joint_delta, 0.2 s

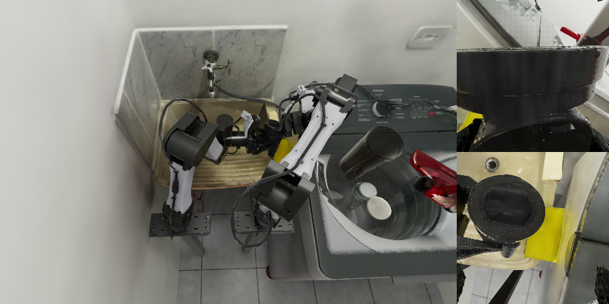R joints -36 78 82 -80 -22 -43, 247 -244 431, 40 17 -90, 18 -98 -10, 93. L joints -30 113 36 68 57 -18, 273 -180 316, 3 -100 -8, -90 -6 44, 64. Camera -184 -5 1088, 47 -3 -88, -3 -100 1

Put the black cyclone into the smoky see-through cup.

R482510477516398546501 L500496507493496503465
